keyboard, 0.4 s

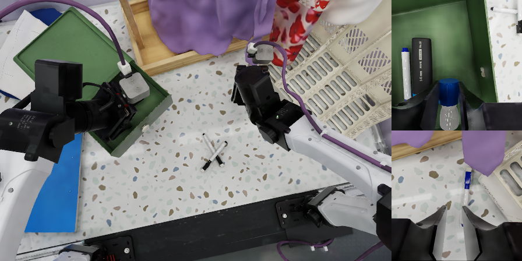R 123 682 261, -8 61 79, 99 10 3, 24. L -162 580 135, 49 81 33, 59 -4 -80, 26. Camera 758, 0 98 18, 100 0 0

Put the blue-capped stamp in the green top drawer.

R> w1 L> x26
